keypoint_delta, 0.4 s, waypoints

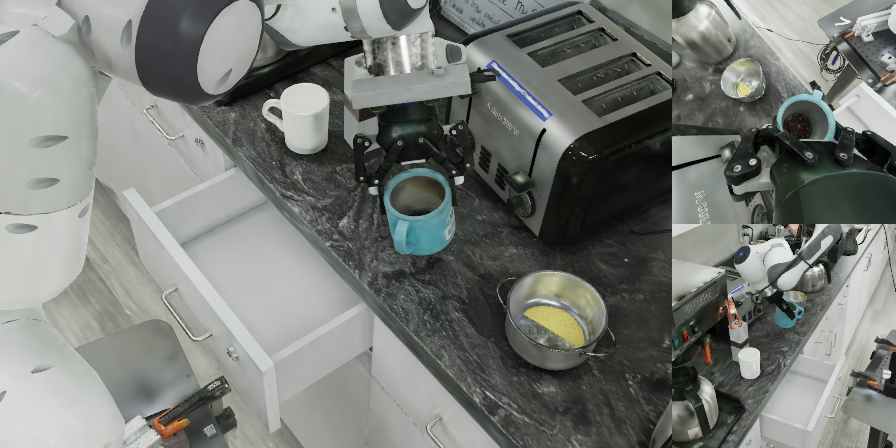R 105 788 733, 14 81 -56, -99 17 -1, 84. Camera 888, 0 74 67, 100 0 0

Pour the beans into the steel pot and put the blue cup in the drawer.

R537481450501488514591508526
